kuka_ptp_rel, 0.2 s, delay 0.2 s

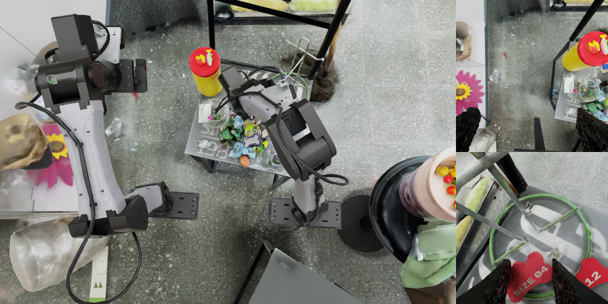R joints 35 113 65 -37 47 107, 356 -115 43, 46 -57 -68, -88 -37 -29, 42. L joints 13 77 99 -84 5 10, 273 261 318, 46 2 -89, 3 -100 -1, 94. Camera -30 -17 982, 20 4 -98, 6 -100 -3

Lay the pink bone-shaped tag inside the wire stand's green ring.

R: PTP_REL {A1 -0.97, A2 0.18, A3 -0.53, A4 1.55, A5 -0.43, A6 -1.66}
R: GRIP(38.1)
